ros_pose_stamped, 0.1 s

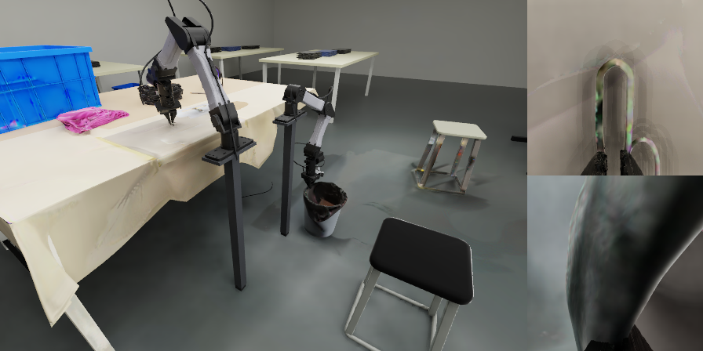R -60 -425 269, -7 2 -100, -95 29 7, 4. L 426 141 765, 25 -17 -95, -48 -87 3, 10. Camera -564 879 1143, 47 -73 -50, -84 -54 0
right_pose: {position: {x: -0.0603, y: -0.4254, z: 0.2688}, orientation: {x: 0.594, y: -0.803, z: -0.027, w: 0.022}}
right_gripper: {position: 0.0039}
left_pose: {position: {x: 0.4264, y: 0.1409, z: 0.7651}, orientation: {x: 0.958, y: -0.245, z: 0.143, w: 0.052}}
left_gripper: {position: 0.0096}

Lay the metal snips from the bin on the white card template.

right_pose: {position: {x: -0.0596, y: -0.4250, z: 0.2570}, orientation: {x: 0.595, y: -0.803, z: -0.028, w: 0.020}}
right_gripper: {position: 0.0000}
left_pose: {position: {x: 0.4782, y: 0.0701, z: 0.8078}, orientation: {x: 0.971, y: -0.159, z: 0.175, w: 0.032}}
left_gripper: {position: 0.0022}
